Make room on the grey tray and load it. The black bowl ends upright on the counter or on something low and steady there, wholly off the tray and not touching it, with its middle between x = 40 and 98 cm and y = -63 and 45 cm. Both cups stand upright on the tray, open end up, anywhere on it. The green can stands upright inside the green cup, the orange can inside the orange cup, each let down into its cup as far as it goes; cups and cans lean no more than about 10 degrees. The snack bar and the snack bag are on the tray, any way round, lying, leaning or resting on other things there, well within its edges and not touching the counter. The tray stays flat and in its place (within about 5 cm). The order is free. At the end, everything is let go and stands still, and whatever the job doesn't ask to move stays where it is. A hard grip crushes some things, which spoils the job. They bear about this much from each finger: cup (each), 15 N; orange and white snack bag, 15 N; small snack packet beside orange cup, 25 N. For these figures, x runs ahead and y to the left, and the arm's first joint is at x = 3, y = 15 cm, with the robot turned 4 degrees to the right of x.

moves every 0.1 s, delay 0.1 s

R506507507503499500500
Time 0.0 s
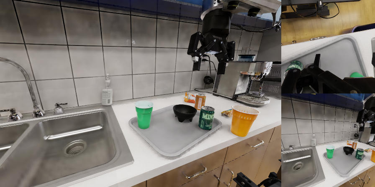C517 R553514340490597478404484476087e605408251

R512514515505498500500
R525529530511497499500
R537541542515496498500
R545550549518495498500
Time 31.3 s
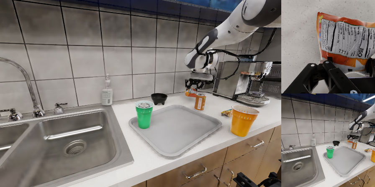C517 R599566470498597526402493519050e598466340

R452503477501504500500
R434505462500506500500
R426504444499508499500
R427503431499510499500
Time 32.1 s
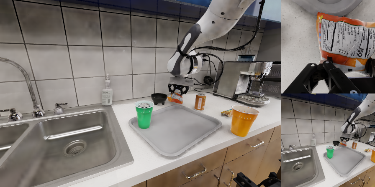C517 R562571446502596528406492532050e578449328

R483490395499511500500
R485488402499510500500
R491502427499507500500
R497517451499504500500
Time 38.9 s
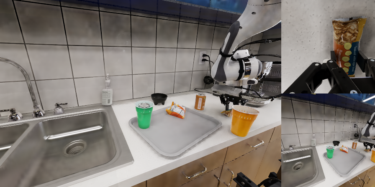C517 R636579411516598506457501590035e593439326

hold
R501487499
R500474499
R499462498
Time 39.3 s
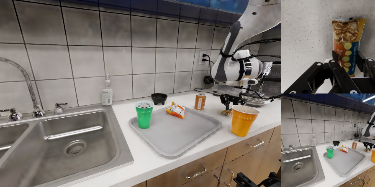C517 R636579412516598508457500590035e594438325

R500453497
R499461492
R498473488497499500500
R498485485496499499500
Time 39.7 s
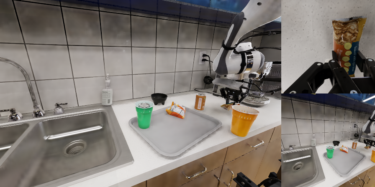C517 R637569415515598511457496590035e594435322

R499492484496499499500
R499494485496499499500
R499493486496499499500
R499492489497500499500
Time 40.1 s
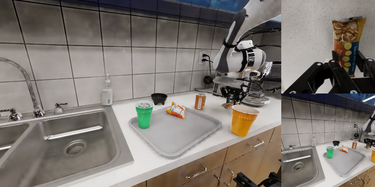C517 R637569413516598509456498590035e594433321

R499493492
R499495496
R499498498
hold
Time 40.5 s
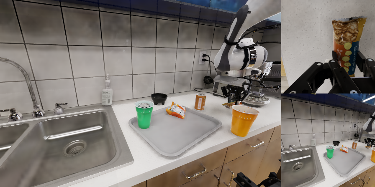C517 R636566411516598508456500590035e593432319

R501502501
R501502502
R501502502
R501502502
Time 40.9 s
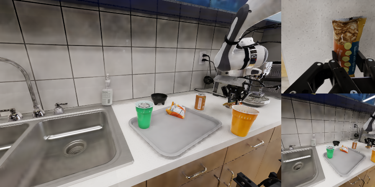C517 R636566411516598507457500590035e592431319

R501502502
R501502502
R501502502
R501502502
R489502499
R478502495
R455503487
R437503478
R424500470
R419497464
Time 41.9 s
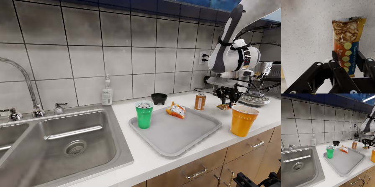C517 R620569407517598506457502590035e587430316

R420494458
R423492454
R427491451
R428491449503500502500
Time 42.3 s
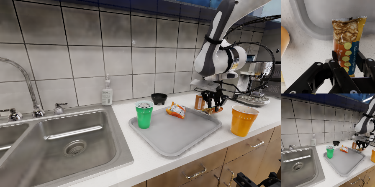C517 R595570395518598506457503590035e578426308

R429491448503500502500
R429491448502500502500
R430491447502500503500
R430491447502501503500
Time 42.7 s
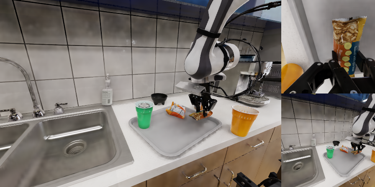C517 R572569380519598506456503590035e572422297

R433490445502501503500
R434489444502501503500
R444494449
R453499455
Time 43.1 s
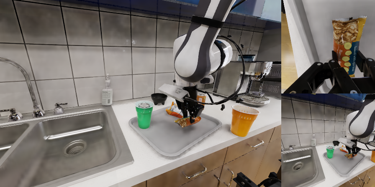C517 R551569365518598508457500590035e569419289

R472512471
R486524484
R495527495
R499529502
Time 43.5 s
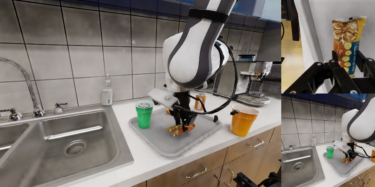C517 R544572356518598508457501590035e566419286

R499522504
R498513505
R495506506500499502529
R493502506500499503529
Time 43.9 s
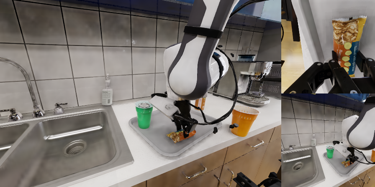C517 R546578355519598508458501591038e563422288

R493501506500499503526
R493501506500499503517
R495501505500499502508
R497501504
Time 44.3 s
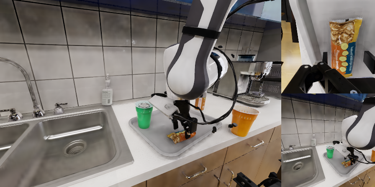C517 R544577357517598508457500590064e562422288

R499502502
R499502501
hold
hold
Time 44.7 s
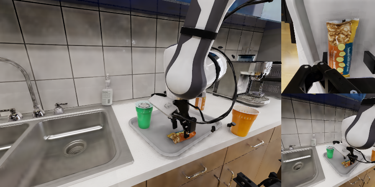C517 R544578357516598508457500590064e562423289

hold
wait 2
R498486498
R496473497
R500454495500502502500
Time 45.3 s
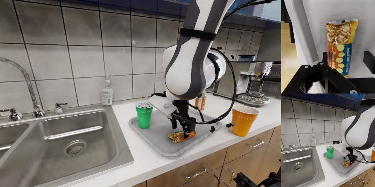C517 R543577358516598509456499590064e564421288

R505438492499503504500
R528439489498507512500
R550447485496510520500
R571461480495512526523
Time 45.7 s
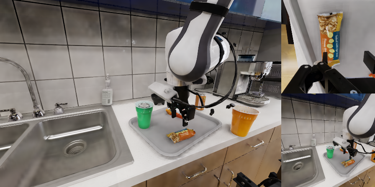C517 R547563362510599510461495592064e576415284

R578470479495512531523
R575473479496511533520
R569473479497511534511
R561470481498510533500
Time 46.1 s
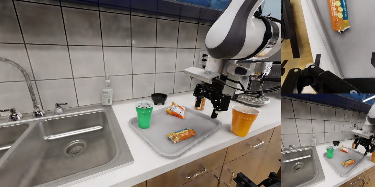C517 R575556362485599507477490597087e602410278

R556468482498510533500
R551463483498509533500
R549459486498508533500
R548455489499508531500
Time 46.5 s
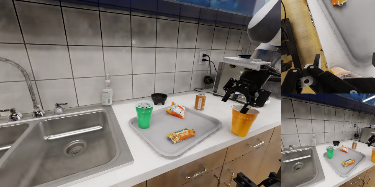C517 R597548359461592509492487599087e624412266

R549452494500507529500
R553459497499508530500
R558468498499509531500
R550491498498510532500
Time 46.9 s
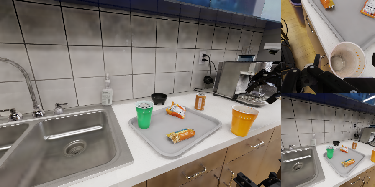C517 R616537358439578515506486599087e638417255

R532504499498508526500
R524523500497508528500
R514542502496508530500e572558515
R511558503496509533500
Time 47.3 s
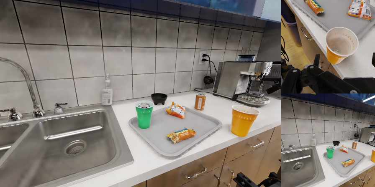C517 R631542358425562523521489597087e651426255

R503558503497508531500
R496553503498507529500
R492534503499503521500
R492519502499500514500
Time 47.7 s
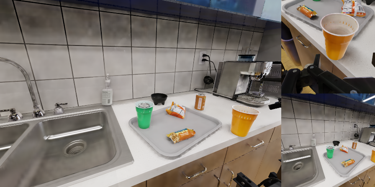C517 R634557359415543532533496594087e666441257

R493509500498497508500
R494505497497495504500
R493506494496495502500
R493506492496495502500
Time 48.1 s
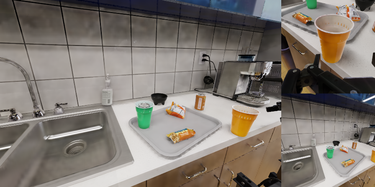C517 R633557360413537533534496594087e671448256

R493507493496496502500
R496506495497498501500
R498504498
hold
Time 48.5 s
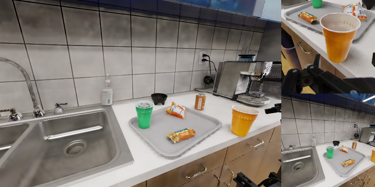C517 R632559358412538529531500595087e671448258

hold
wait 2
R490503504
R479506508
R464510513
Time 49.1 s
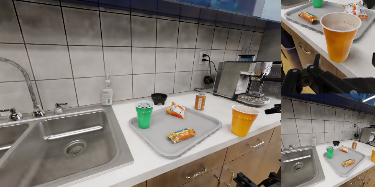C517 R631559358412538528530500595087e672448258

R451514518
R500500500500500500500
R500500500
R514497498
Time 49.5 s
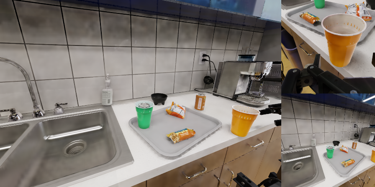C517 R627560360411537526529500596087e672449260

R513497496
R514496494
R514496494e497495493
R513496494e497495493
R513496494
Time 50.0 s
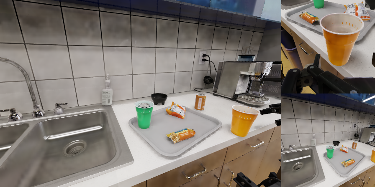C517 R629560360411538527529500596087e672449260

R512496494
R510497494
R508497495
R507498495e498498494
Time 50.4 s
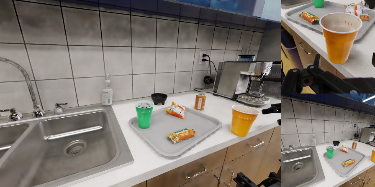C517 R630560359411538527529500596087e672449259

R507498495
R506498496
R505498496
R504498496
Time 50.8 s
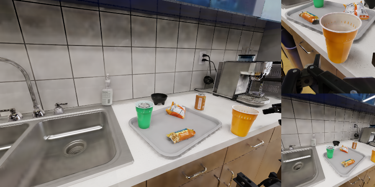C517 R631559359412538527529500596087e672449259

R502499497
hold
R496500500
R494501501
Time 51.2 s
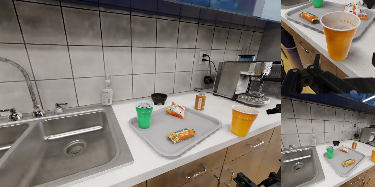C517 R633559358412538528531501595087e671448258

R494501502
R494501502
R494492504500498496500
R493483506499496493500
R496482512499489492500
R500484515498482491500
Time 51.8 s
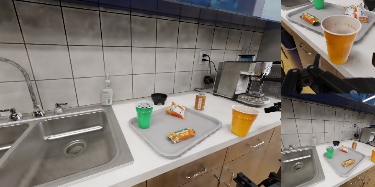C517 R630556360411538526527498596087e671448260

R503490517497476492500
R506495522498474493500
R506502525498473497500
R506509526498474500500
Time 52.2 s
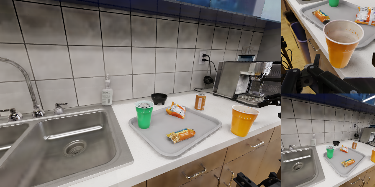C517 R629554363410544502501498600087e671449271

R506515524497478505500
R505519523497482508500
R507515518498489507500
R508509515499495505500
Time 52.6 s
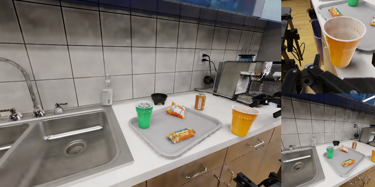C517 R628559367410540481479500598087e673458284

R509501511500498502500
R511495508
R510492507
R509491507
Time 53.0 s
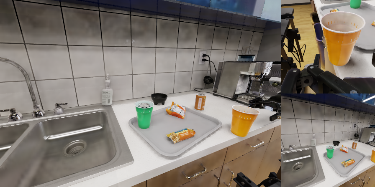C517 R629561368409537480478500598087e674464287

R506492506
R502493505
R499495503
R499497500
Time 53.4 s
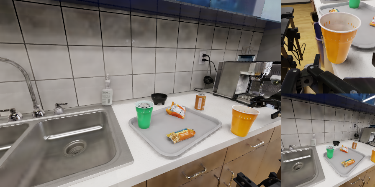C517 R630560370410538480478499598087e674464288

R499498499
R500499498
R500500498
R499500498
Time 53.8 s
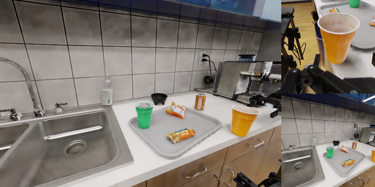C517 R630559370410539479477500597087e674463289

R499500498
R499500498
R499500498
R499500498
R499500498
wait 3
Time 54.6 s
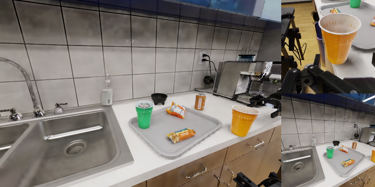C517 R630559370410538479477500597087e674463288

hold
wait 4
R489504499
R478508496500501501500
R466512494
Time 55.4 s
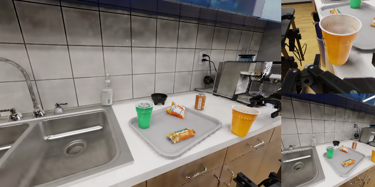C517 R628559369410538479477500597087e674463288

R459514492
R456514490501502500500
R455513490
R462510492
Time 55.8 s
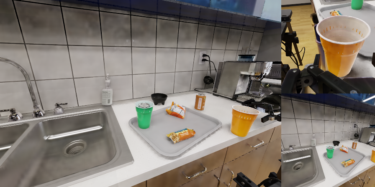C517 R616564366409537480478501598087e673463288

R469507493
R482502498
R491499501
R497497504502501500493
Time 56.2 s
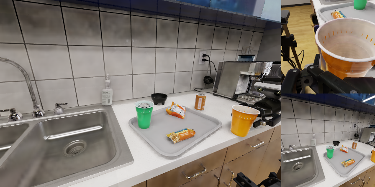C517 R608567364409537479479502598087e673462288

R499497505503501500493
R499497505503501500495
R499497505
R498492504
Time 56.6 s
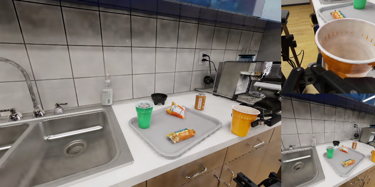C517 R608566364409537480479501598080e673461287

R499487502
R499476501
R500467500
R501464498
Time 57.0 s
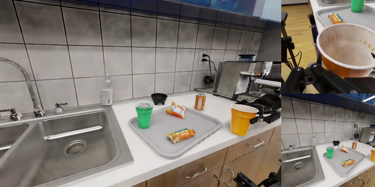C517 R608561366409537482480498598080e673459285

R501464496
R501474494497498499500
R501484494497498500500e498493494
R500492494497498500500e501499496
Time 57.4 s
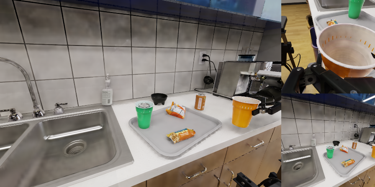C517 R608553366409539483480497598080e671454283

R500495495497499501500
R500497496497499501500
R501497497
R501497498
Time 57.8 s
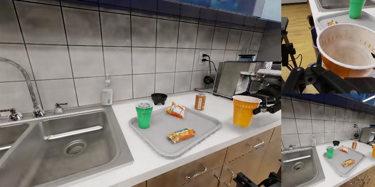C517 R608553365409538482480499598080e671453282

R501498499
hold
R502501501
R502502501
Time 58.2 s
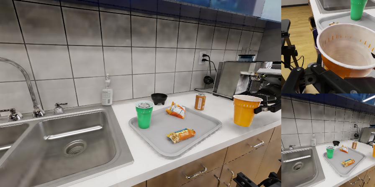C517 R608552364409538481480500598080e671453282

R501502502
R501501503
R500501503
R500500502
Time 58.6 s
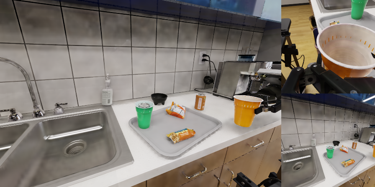C517 R608552364409538481479500598080e671453282

hold
hold
hold
hold
